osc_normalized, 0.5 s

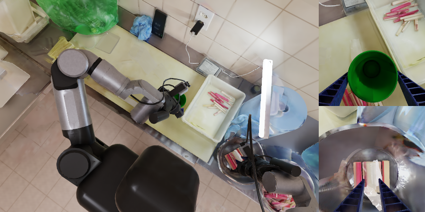R 324 -320 37, 17 29 -94, 87 -50 0, 31. L 384 82 108, 53 -21 -82, -37 -93 0, 94. Camera 134 15 962, 21 14 -97, 55 -83 0

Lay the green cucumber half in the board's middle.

[0.000, 0.003, 0.057, 0.000, -0.002, 0.004, 0.39, -0.165, 0.123, 0.251, 0.001, -0.002, 0.002, -0.82]
